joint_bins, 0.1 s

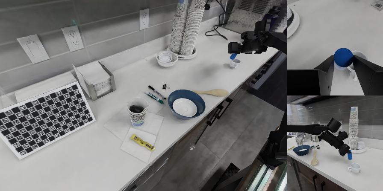R joints -42 121 114 -35 -1 -2, 439 -387 138, 57 -48 -66, -64 -77 1, 25. Camera 177 579 575, 53 -44 -73, -62 -78 2

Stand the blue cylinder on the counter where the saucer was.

137 119 115 130 129 128 0
